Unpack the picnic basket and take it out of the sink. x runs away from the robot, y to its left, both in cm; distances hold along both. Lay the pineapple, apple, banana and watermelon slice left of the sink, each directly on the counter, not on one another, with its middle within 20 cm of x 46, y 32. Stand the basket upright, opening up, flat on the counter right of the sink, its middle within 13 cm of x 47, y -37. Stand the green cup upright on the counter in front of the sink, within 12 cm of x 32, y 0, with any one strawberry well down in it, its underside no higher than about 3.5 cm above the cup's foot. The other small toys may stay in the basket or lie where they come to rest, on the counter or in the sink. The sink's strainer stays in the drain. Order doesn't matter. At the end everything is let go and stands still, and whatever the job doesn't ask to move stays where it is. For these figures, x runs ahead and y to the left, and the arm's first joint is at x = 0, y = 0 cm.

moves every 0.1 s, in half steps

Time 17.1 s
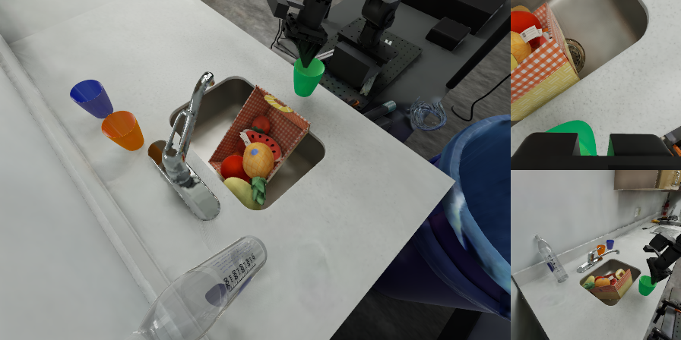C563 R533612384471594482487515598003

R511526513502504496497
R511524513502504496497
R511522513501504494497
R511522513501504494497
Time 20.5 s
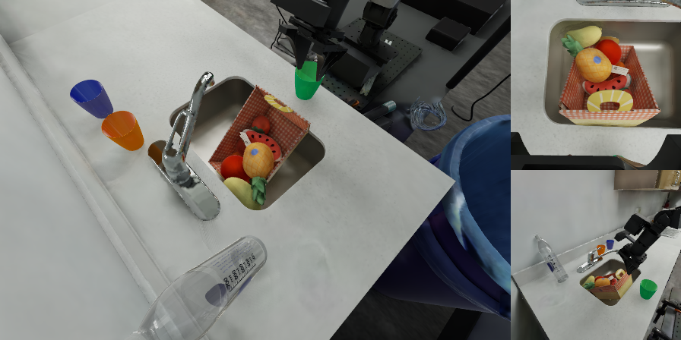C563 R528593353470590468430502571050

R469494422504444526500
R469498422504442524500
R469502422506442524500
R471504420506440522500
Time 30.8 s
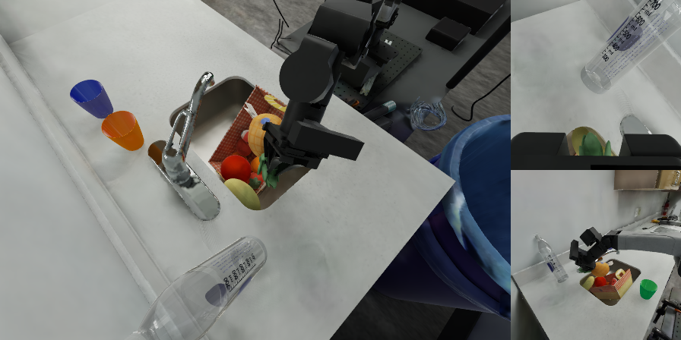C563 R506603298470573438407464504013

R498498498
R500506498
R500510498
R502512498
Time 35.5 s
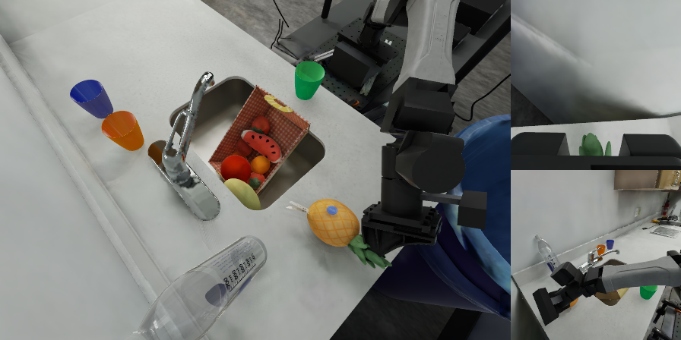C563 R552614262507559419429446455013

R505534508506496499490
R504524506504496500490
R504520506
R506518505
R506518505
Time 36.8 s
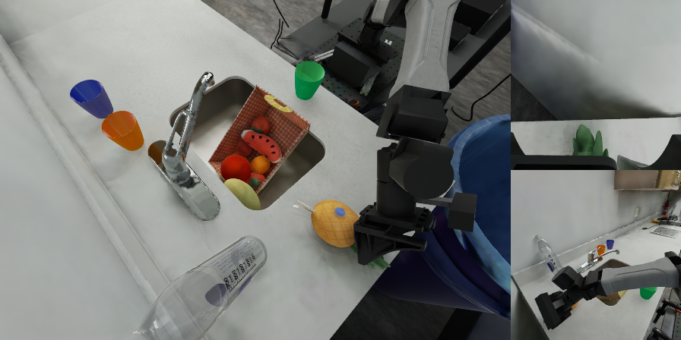C563 R553619263508561421430447452055

R498494498
R498494498
R498494498
R498494498
R498494498
R498494498
R498494498
R498494498
R500496498
R500494498
R498494498
R498494498
R498496498
R500496498
R500496498
R500496498
hold
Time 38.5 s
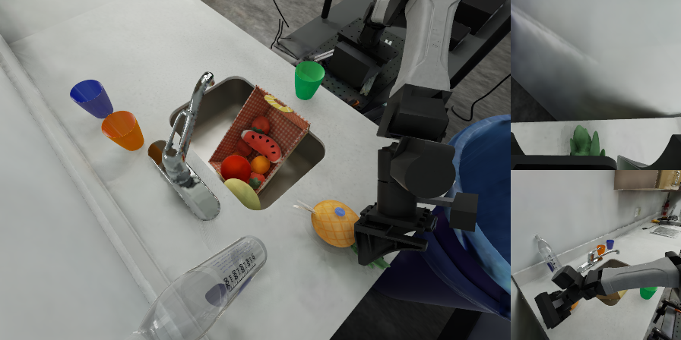C563 R553618263508560421430447453055

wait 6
R499480514
R498458524
R496428543500502498500
R495394555498504496500
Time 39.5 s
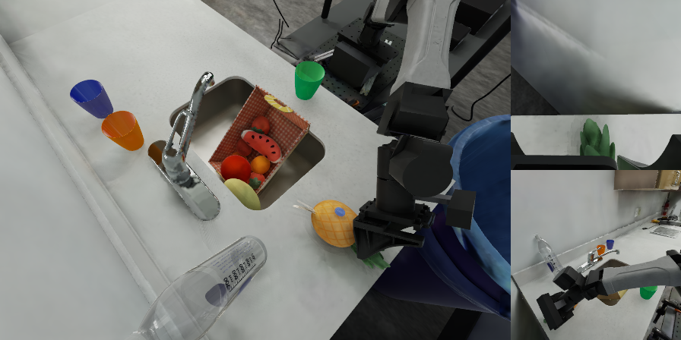C563 R554619267509564424429450450055

R484372554493518489505
R474372550491532483505
R466402551494542474500
R465442555501548470500
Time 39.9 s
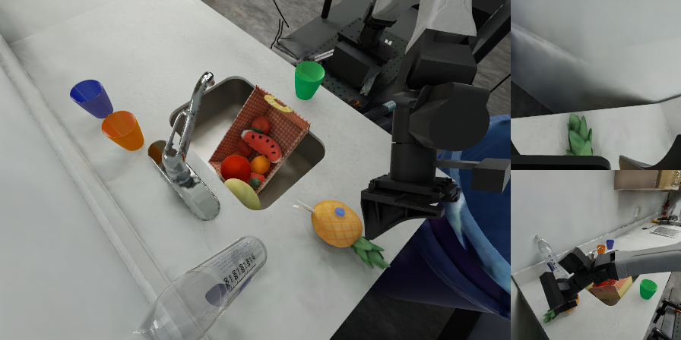C563 R551602272504561420420454461059

R467468555505550465500
R468476553505552465500
R470468551503552466500
R470454549499552468500
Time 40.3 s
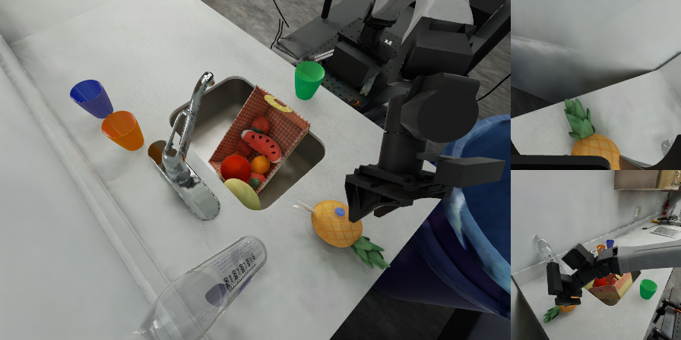C563 R548604279495566425407470479059

R468446547497552468500
R468440545495554468500
R465438541493554470500
R465434535489554471500
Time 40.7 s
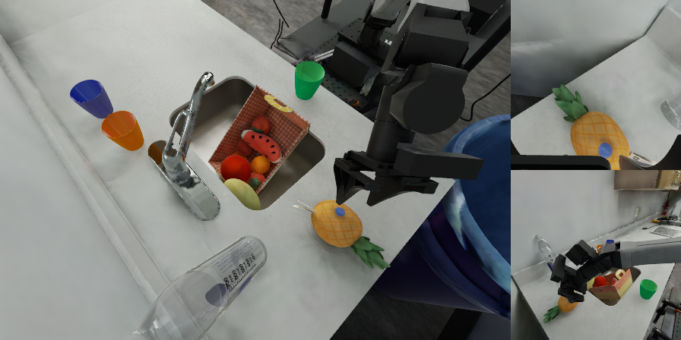C563 R544605286488571431401485502059

R465426531488554473500
R464420529486554473500
R464418527482554473500
R462420525482554473500
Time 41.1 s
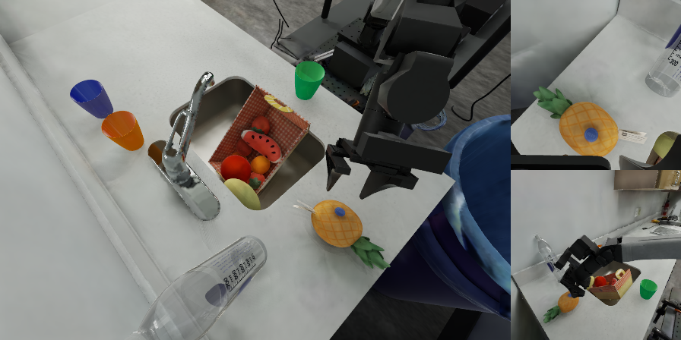C563 R540603290481574436404498527059

R462426527482554473500
R462428525482556475500
R464434525482556475500
R464434523482554475500
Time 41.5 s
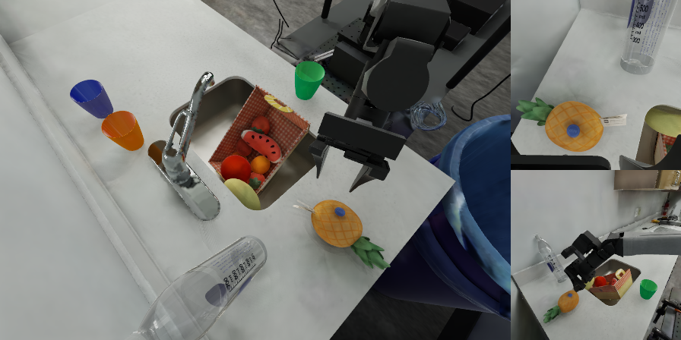C563 R536602294474577441415511551059

R464434521480554476500
R462436521478556478500
R462442521478556478500
R464444523480556478500
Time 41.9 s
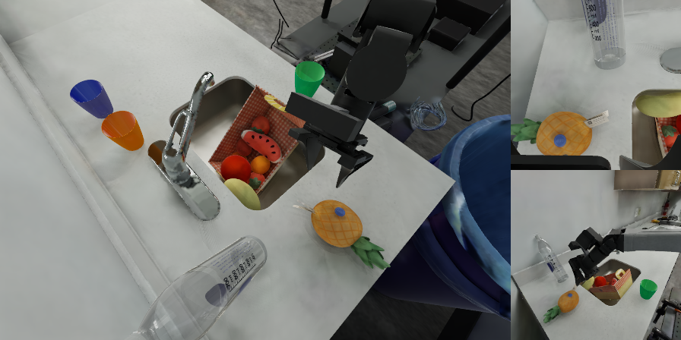C563 R531600297469578446433522571059

R464446523480556478500
R464444521478556478500
R461442515476556480500
R461444515476556480500
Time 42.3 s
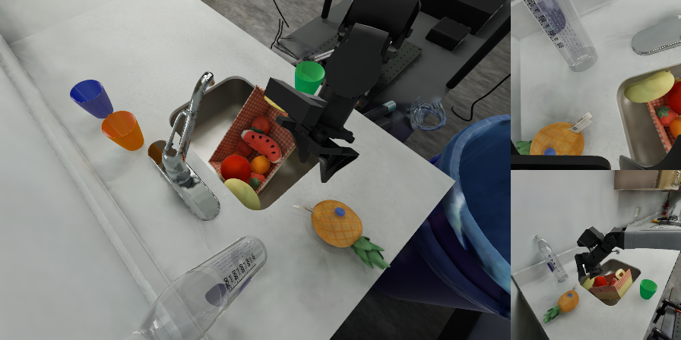C563 R526601300464580452457532584059

R461446513476556482500
R461450515476556482500
R461456515476556480500
R459460516476556480500
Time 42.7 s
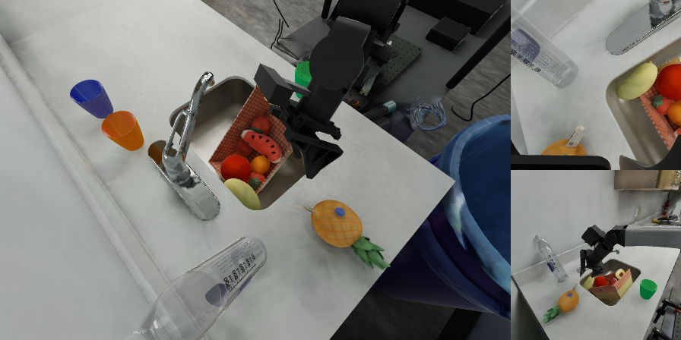C563 R522600302461581457484540590059

R459464516478556480500
R459468514478556482500
R457474512478556482500
R455488514480556480500
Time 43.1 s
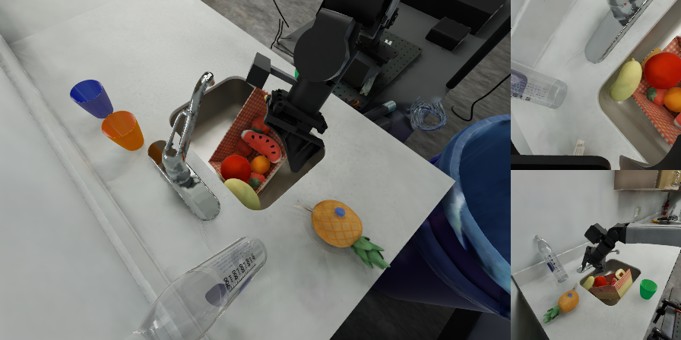C563 R517598304458582462511547588059

R453500516482558479500
R449514514484558477500
R445540517486556477500
R443558517488556475500
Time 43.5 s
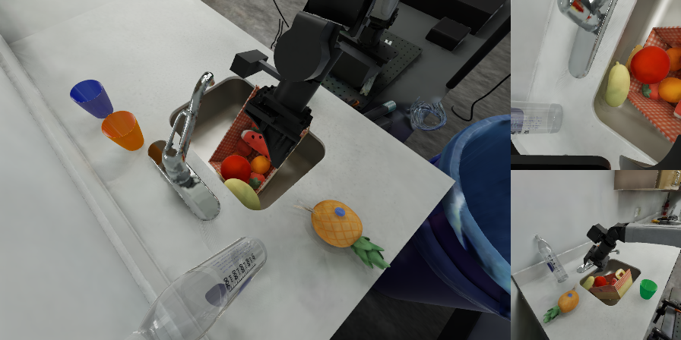C563 R510600306457584468539550578059

R447574517492546479500
R451584514495534484500
R461576509497524488500
R471580513501516490500
